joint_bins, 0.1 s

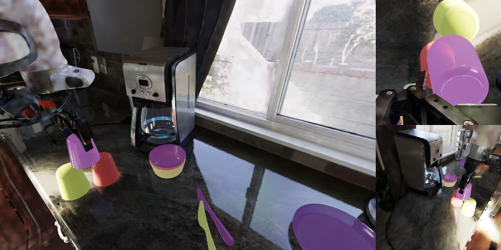R joints 9 -17 13 -150 4 140 12, 408 164 139, 9 3 -100, -11 99 2, 87. Camera 285 -338 426, 67 57 -47, 65 -76 1

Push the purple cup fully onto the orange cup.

128 128 128 128 128 128 128 130
